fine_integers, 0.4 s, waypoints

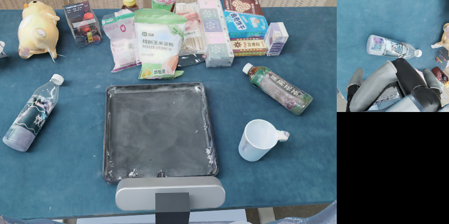R 319 -433 227, 42 39 -82, 89 1 47, 103, tips -37 67 129, -54 161 129, -39 71 72, -53 67 67, -67 70 56. L 317 395 179, 33 -38 -86, 94 11 32, 102, tips 20 66 137, 34 159 142, 40 64 97, 48 68 74, 62 72 65. Camera -28 18 715, 52 -5 -85, -3 -100 4
31936,-43333,22687,19619,21910,9347,10276,-3701,6684,12866,-5404,16083,12874,-3875,7122,7248,-5261,6698,6661,-6677,6989,5562,31708,39479,17899,18087,18890,-616,10200,1980,6609,13702,3421,15913,14210,3961,6407,9746,4771,6783,7450,6180,7191,6530

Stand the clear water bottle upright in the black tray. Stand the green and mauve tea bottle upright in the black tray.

38418,-39511,17437,24342,19241,6802,9519,-3627,6950,12791,-5398,15802,12972,-3875,7122,7248,-5261,6698,6661,-6677,6989,5562,35207,37709,14373,14400,22984,-2149,9277,1954,6880,13604,3460,15642,14296,3961,6407,9746,4771,6783,7450,6180,7191,6530
